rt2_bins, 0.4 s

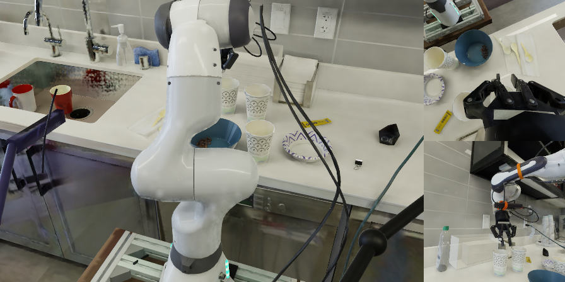R 581 159 169, -42 14 -89, 41 91 -5, 36. Camera -589 -246 790, 76 27 -58, 33 -94 -1

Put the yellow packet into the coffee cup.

0 141 82 123 121 117 109 151
